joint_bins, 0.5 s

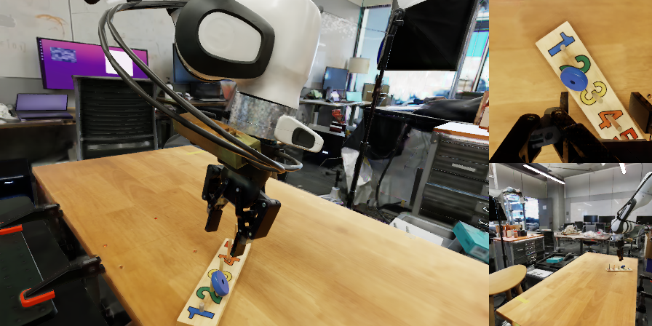R joints -13 12 -16 -138 4 138 -31, 375 -222 94, -20 10 -97, 5 99 9, 60. Camera 124 -507 340, 67 68 -31, 73 -68 8

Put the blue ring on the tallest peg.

126 149 121 152 144 97 166 183
